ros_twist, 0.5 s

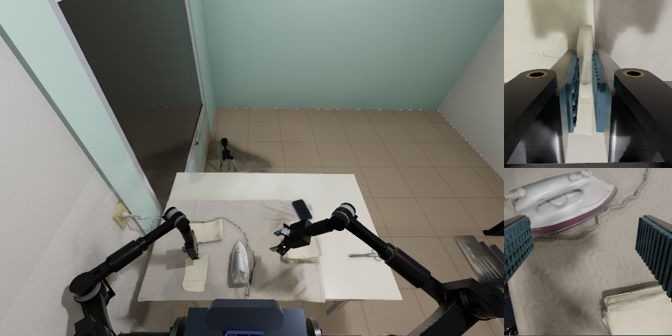R 412 -114 270, 18 55 -81, 95 -30 1, 68. L 445 285 12, 1 0 -100, 98 22 1, 8. Camera -60 -15 1257, 68 1 -73, 1 -100 0

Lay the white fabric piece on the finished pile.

right_twist: {linear: {x: 0.000, y: 0.000, z: 0.000}, angular: {x: 0.00, y: 0.00, z: 0.00}}
right_gripper: {position: 0.069}
left_twist: {linear: {x: 0.010, y: -0.001, z: 0.155}, angular: {x: 0.00, y: 0.00, z: -0.06}}
left_gripper: {position: 0.000}
